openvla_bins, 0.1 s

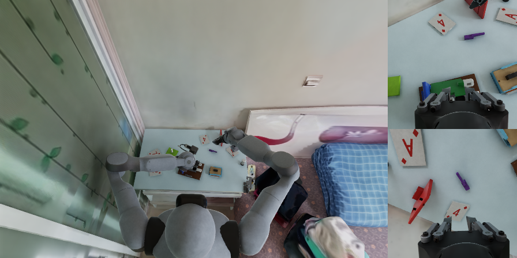R 149 85 1482, -34 14 93, -79 48 -37, 30. L 8 222 1406, 17 18 97, 87 43 -23, 29. Camera 1396, -2 -56 -83

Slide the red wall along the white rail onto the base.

134 125 133 125 138 138 86 127 129 129 133 132 141 75
